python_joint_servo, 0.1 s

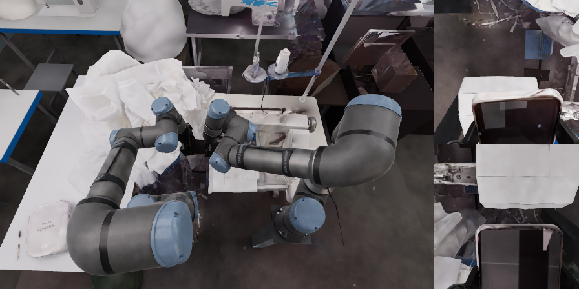R joints -27 -95 -122 -45 95 -207, 320 79 243, -1 17 -99, -100 0 1, 81. L joints -81 -70 -138 -65 75 -81, 318 151 256, -1 -27 -96, 100 0 -1, 81. Camera -162 24 1166, 48 1 -88, 3 -100 0
right.servo_j([-0.468, -1.651, -2.127, -0.782, 1.650, -3.610])
right.gripper.move(0.081)
left.servo_j([-1.412, -1.227, -2.405, -1.127, 1.305, -1.415])
left.gripper.move(0.081)

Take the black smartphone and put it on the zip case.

right.servo_j([-0.470, -1.639, -2.120, -0.801, 1.650, -3.611])
right.gripper.move(0.088)
left.gripper.move(0.041)
